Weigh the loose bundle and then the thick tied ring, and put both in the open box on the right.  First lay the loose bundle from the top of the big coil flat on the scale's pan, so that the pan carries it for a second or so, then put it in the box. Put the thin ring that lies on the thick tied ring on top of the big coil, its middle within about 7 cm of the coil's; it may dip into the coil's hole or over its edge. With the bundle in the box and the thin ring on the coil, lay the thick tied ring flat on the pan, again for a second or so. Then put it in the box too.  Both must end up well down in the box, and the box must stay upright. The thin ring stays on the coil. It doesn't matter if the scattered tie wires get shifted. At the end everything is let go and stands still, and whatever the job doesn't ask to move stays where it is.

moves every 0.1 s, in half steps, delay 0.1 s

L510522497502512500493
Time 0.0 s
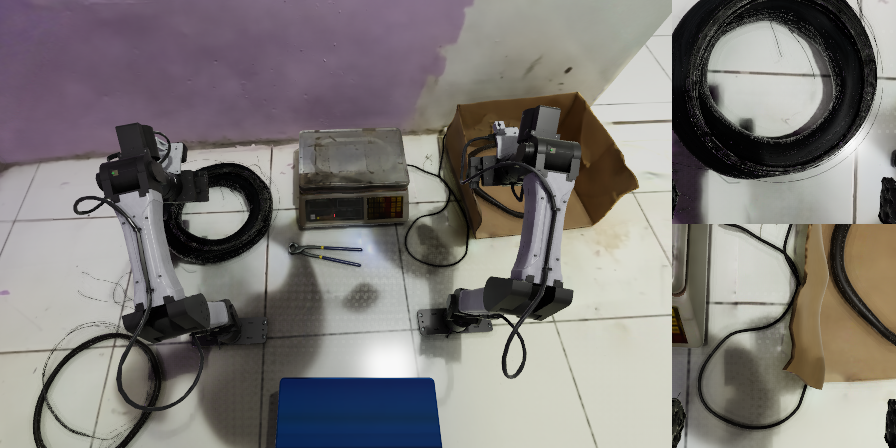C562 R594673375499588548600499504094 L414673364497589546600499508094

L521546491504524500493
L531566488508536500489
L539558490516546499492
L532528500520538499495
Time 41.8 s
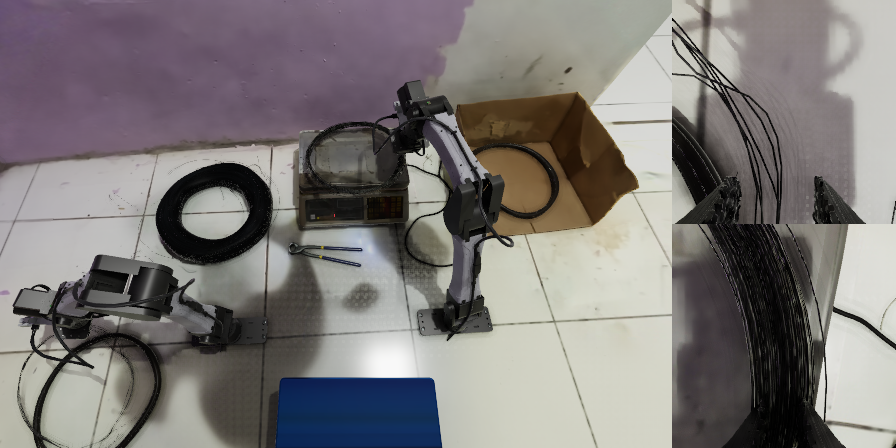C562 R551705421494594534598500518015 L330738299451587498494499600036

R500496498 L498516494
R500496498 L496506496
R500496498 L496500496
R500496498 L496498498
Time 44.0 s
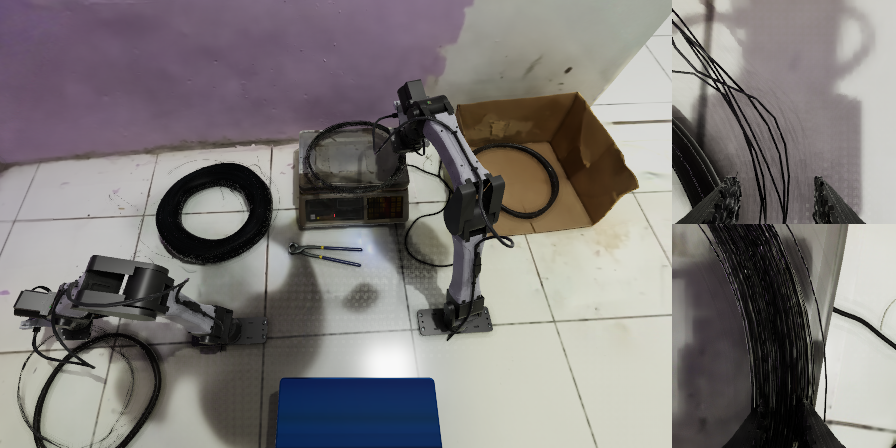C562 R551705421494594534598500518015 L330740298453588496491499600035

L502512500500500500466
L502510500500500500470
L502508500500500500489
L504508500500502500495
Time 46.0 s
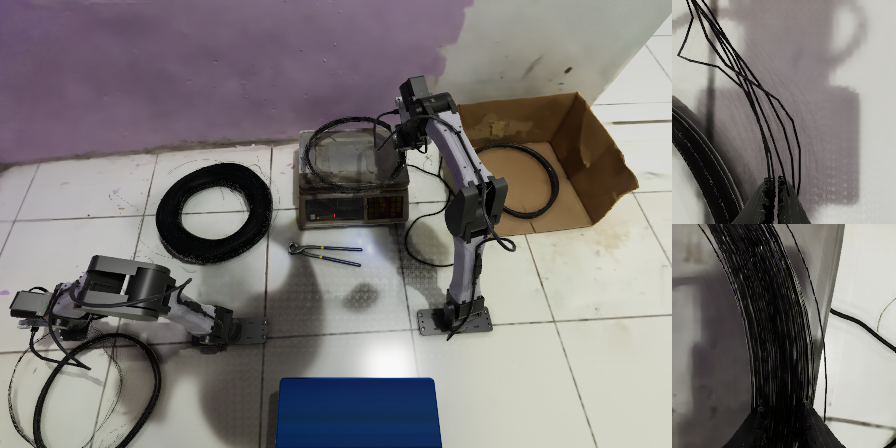C562 R551699420492592537598502518015 L330736298453588497495501600005

R497418486511512515490 L530392538502520500495
R497428488509512515490 L545396549502520498495
R499452488505510512490 L547408551502520498495
R501470490504508508490 L543422549504518498495
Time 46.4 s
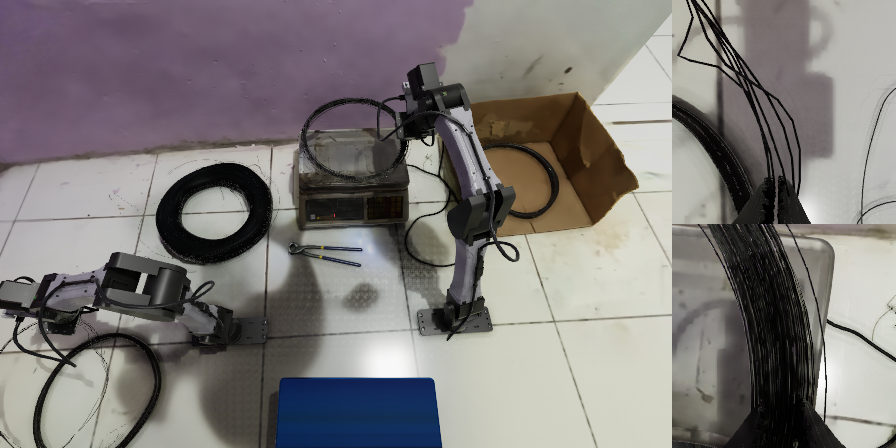C562 R550685419487588545599507515015 L333722301451587500502501600005

R500482496502508506490 L536436538504514498495
R500484500502508506490 L530448532504510498495
R500484504504508506490 L526448528502508500495
R498490508504506506490 L519450523504508502495
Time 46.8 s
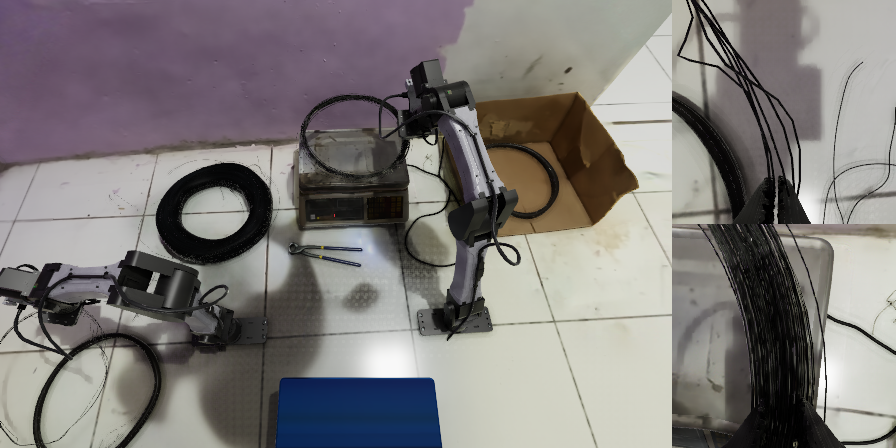C562 R550682417486588545599508514015 L337717305453588503508501600005

R498494508502506506490 L515448521504506504495
R498492508504506504490 L513450521504506504495
R497490510504506506490 L515448523504506504495
R497492510504506506490 L515446523504506504495
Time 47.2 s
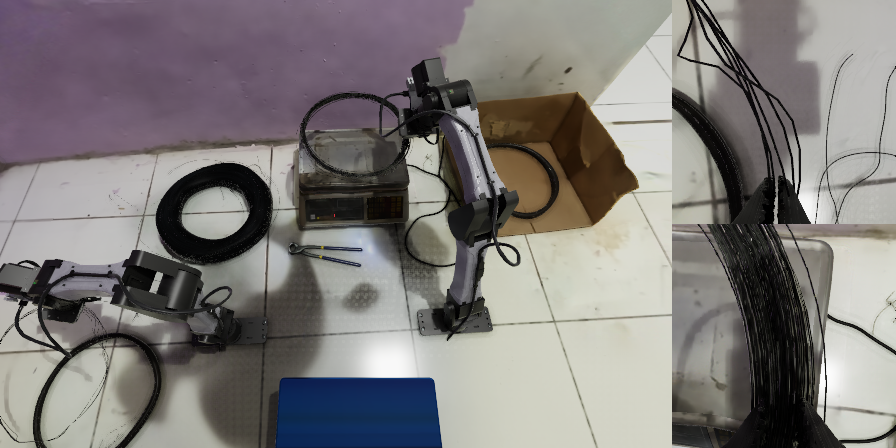C562 R550681416486588545599509513015 L338716307454589503509501600005

R497492510504506506490 L513446521504506504495
R497496512504506504490 L511452519504504504495
R499496512504506504490 L509458515504504504495
R499496512504506504490 L509462515504504504495
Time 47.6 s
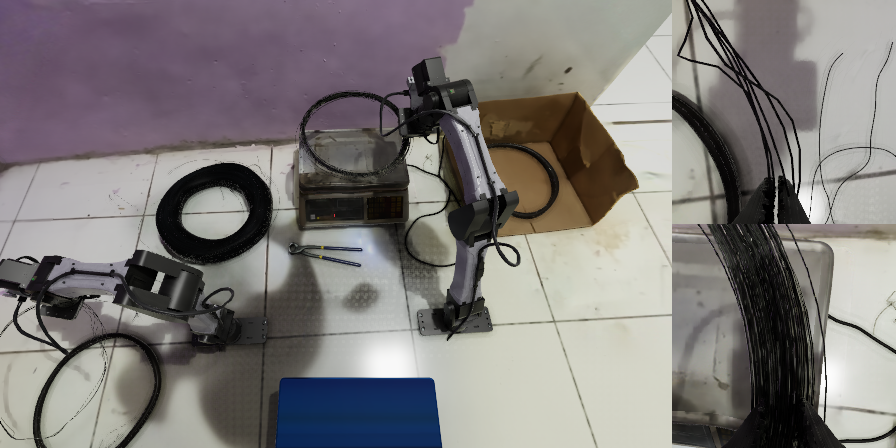C562 R550680416486588546599509513015 L339714308454589504511501599005

R499498512504506504490 L507460512504504506495
R499498512504506504490 L507460512504504506495
R499498512504504504490 L505464512504502506495
R499498512504504502490 L504478508
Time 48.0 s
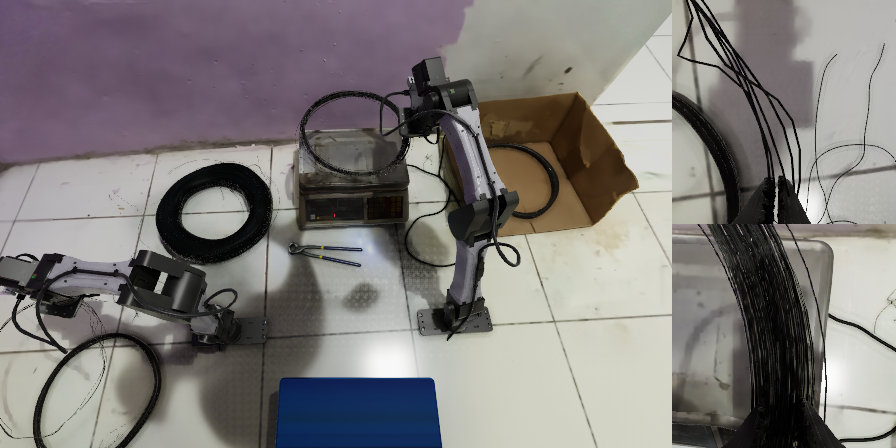C562 R550680416486588546599510512015 L340710309453588505512501599005

R499498512 L504496504
R499498512 L504506500
R499498512 L502506500
R497498510
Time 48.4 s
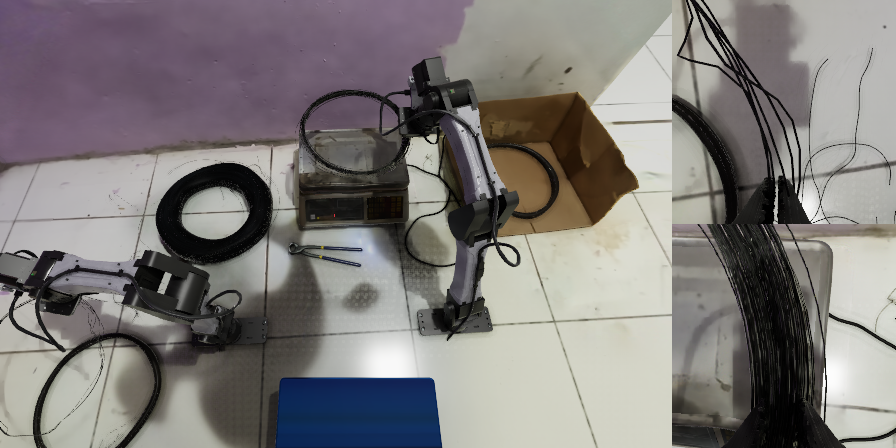C562 R550680416485588546599511510015 L340708310452588506513500599005

R500500508
R500500506
R500502504
hold
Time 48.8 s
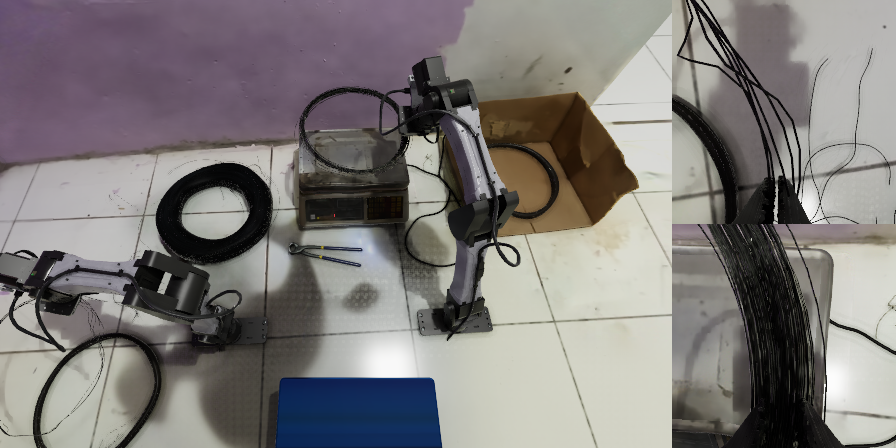C562 R550679417485587548599511511015 L340708310452588506513500599005

hold
hold
hold
hold
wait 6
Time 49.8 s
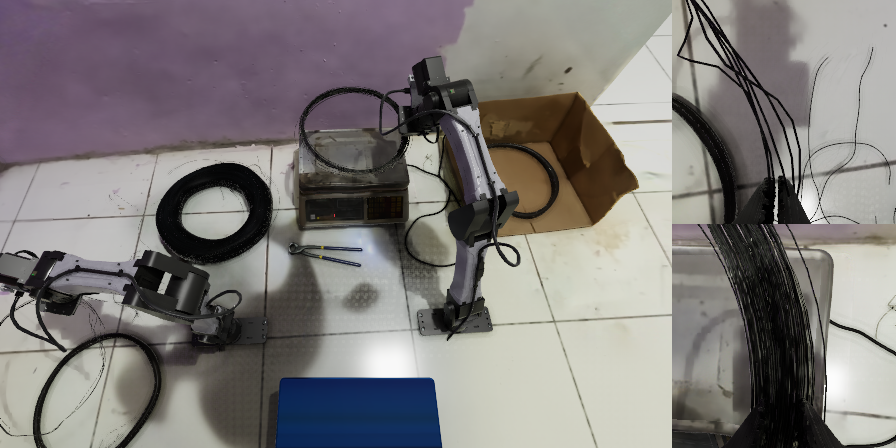C562 R550679417485587548599511511015 L340709310452588506512500599005

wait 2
R529504490500510498490 L510498529500506500495
R555504477498520498490 L523496555498510500495
R570504470498526498490 L528496564498512500495
R588488461502530496490 L534492562498508500495
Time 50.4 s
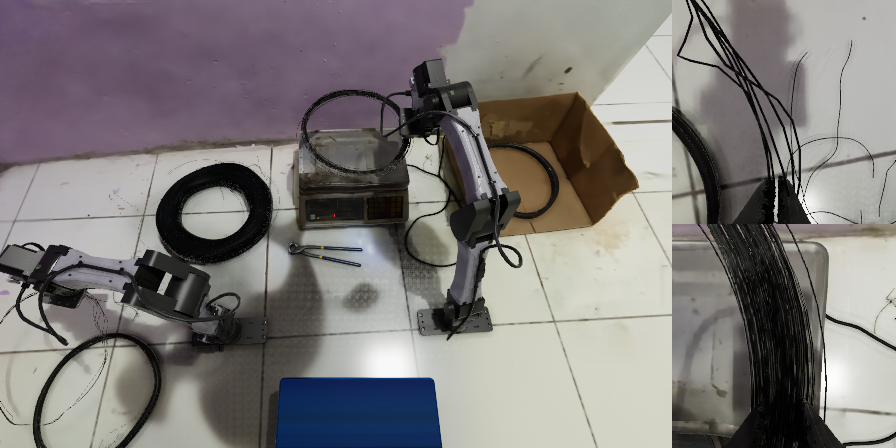C562 R553682416487588546599511507015 L342709317454588510518499598005

R593474460508532496490 L539490552496504500495
R593472456508530496490 L543490555494504498495
R572476464506524498490 L538494536492502498495
R574486466504524496490 L540496530490500497495
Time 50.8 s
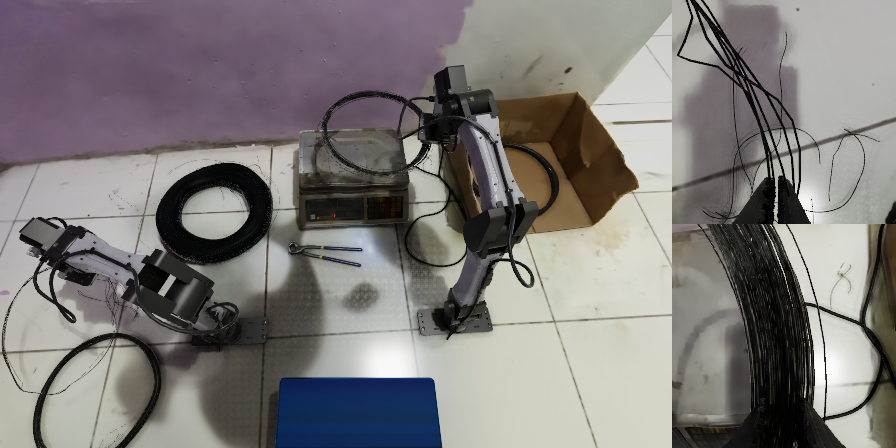C562 R566681411496588547599509492015 L347709330455588515527497596005

R576494465502526496490 L540494532490500497495
R589500455500530496490 L547492547490504497495
R577496461500526494490 L538492532490502497495
R578490463502528494490 L534490530490500499495
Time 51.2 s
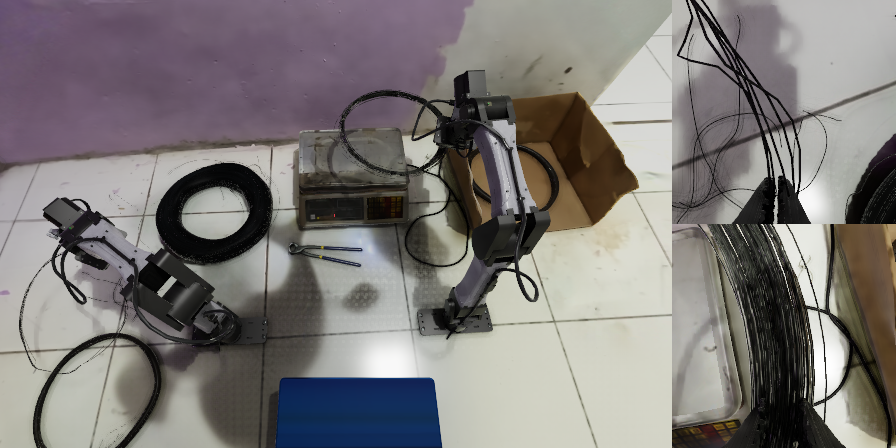C562 R577681407502588547597509480015 L354709341457589517534498594005

R578490463502528494490 L534488534490500501495
R589496455500532496490 L539486546490504501495
R577498459500528494490 L530486536492502502495
R577498459500528494490 L528490534490500501495
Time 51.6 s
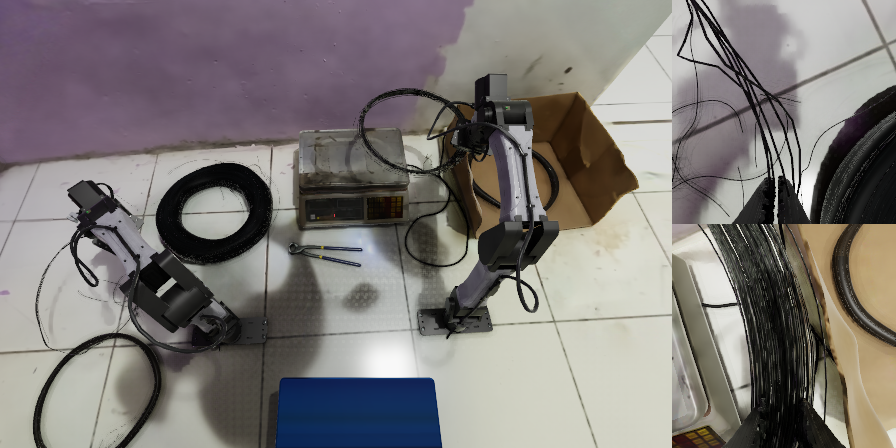C562 R589680403509588546594508466015 L362709350459589519540499592005

R575498460498528494490 L532496536488500499495
R583498459498532494490 L541498549488504499495
R570498462498528494490 L528496534490502501495
R571500458496530494490 L526496530488502501495
